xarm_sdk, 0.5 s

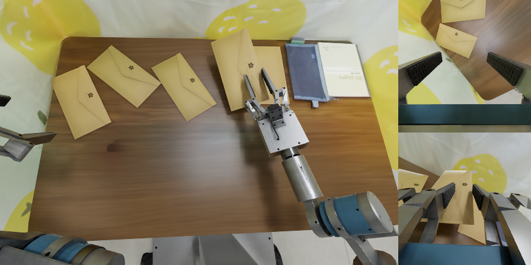R 546 -83 89, 97 14 -21, 20 -93 32, 38. L 416 400 174, 32 -1 -95, -64 -74 -21, 93. Camera 283 108 529, 25 -7 -96, -6 -100 6
right.set_servo_cartesian([545.9, -83.1, 89.0, 122.8, -67.6, 67.6])
right.set_gripper_position(349)
left.set_servo_cartesian([416.0, 399.5, 174.3, -167.6, -13.7, -44.2])
left.set_gripper_position(843)

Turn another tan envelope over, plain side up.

right.set_servo_cartesian([544.7, -79.6, 95.1, 113.3, -62.5, 77.1])
right.set_gripper_position(315)
left.set_servo_cartesian([416.0, 399.6, 174.4, -167.5, -13.8, -44.2])
